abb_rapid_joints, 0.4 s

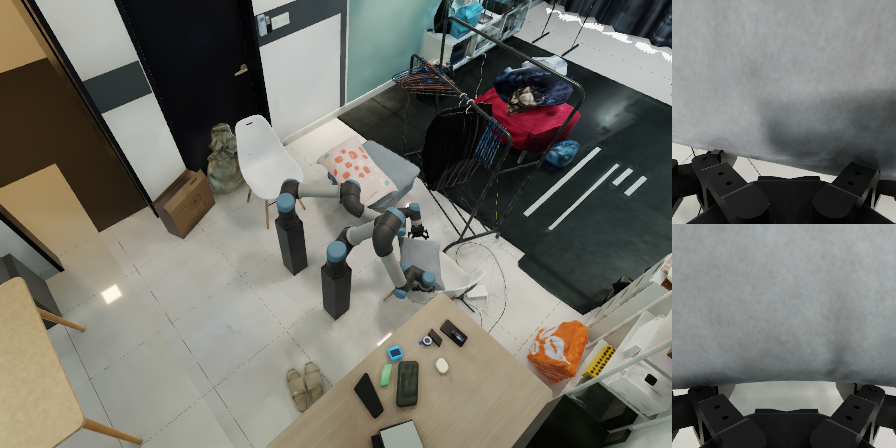R joints -252 -54 116 -148 -79 -114, 331 -690 509, 17 12 -98, 66 -75 2, 85. L joints -226 -4 32 -134 -119 -276, 646 -412 431, -19 -51 -84, -73 64 -23, 85. Camera -817 -1176 2728, 39 45 -80, 75 -66 0
T_ROB_R: MoveAbsJ [-252.5,-53.7,115.8,-148.5,-78.6,-114.3], vmax, fine, tool0;
T_ROB_R: g_MoveTo 85.0;
T_ROB_L: MoveAbsJ [-226.4,-4.1,32.5,-134.4,-119.4,-275.7], vmax, fine, tool0;
T_ROB_L: g_MoveTo 84.7;

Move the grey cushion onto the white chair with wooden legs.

T_ROB_R: MoveAbsJ [-252.4,-53.1,115.8,-149.0,-78.5,-114.3], vmax, fine, tool0;
T_ROB_L: MoveAbsJ [-226.5,-3.4,31.8,-134.5,-119.4,-275.7], vmax, fine, tool0;
T_ROB_L: g_MoveTo 84.6;
